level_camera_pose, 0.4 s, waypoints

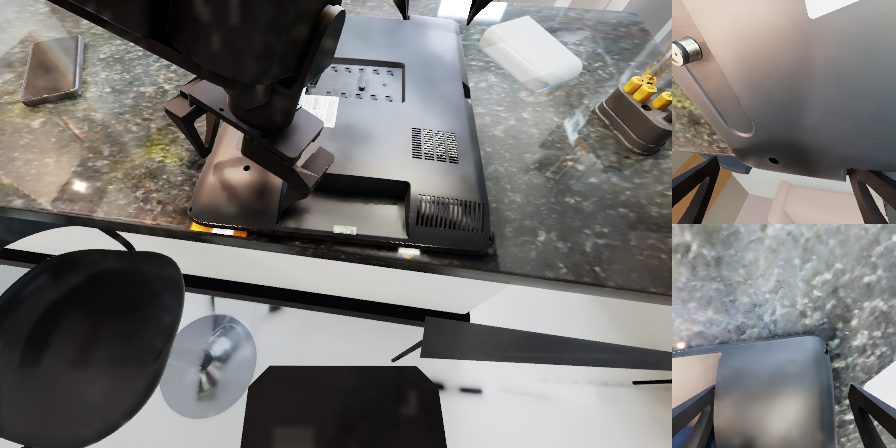R 173 266 561, 16 95 27, 97 -10 -21, 100. L -98 259 213, -37 93 -6, 85 31 -43, 100. Base. Camera 308, 0 87 50, 100 0 0
R543566390516595527597490479100 L476565303463593494585531457100 B500500500

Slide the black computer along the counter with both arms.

R544567390516595526597490476099 L471565304463593495586532460099 B500500499
